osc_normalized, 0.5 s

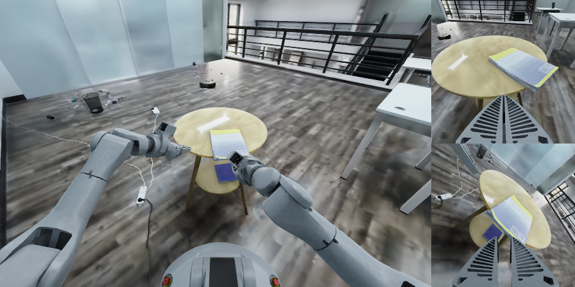R 446 -66 77, 84 15 -52, 49 -62 61, 26. L 537 156 77, 67 -46 -59, -57 -83 0, 0. Base. Camera -112 26 584, 81 0 -59, 1 -100 0

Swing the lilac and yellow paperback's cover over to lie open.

[-0.023, 0.054, 0.001, -0.053, -0.009, 0.041, 0.55, 0.017, -0.030, 0.026, -0.006, -0.010, -0.047, 0.99, 0.000, 0.000, 0.000]
